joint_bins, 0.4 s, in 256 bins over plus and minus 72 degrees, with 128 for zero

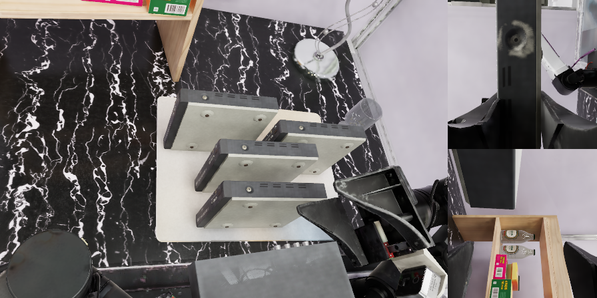R joints 28 32 27 5 -69 -89, 115 -73 314, -13 99 0, 0 0 100, 87. L joints -52 22 26 -5 81 87, -35 88 306, -68 -73 -1, -3 4 -100, 33. Camera 5 202 697, 42 -33 -85, -14 -94 29

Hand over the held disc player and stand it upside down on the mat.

128 127 128 127 128 128 255 128 128 129 125 128 130 0
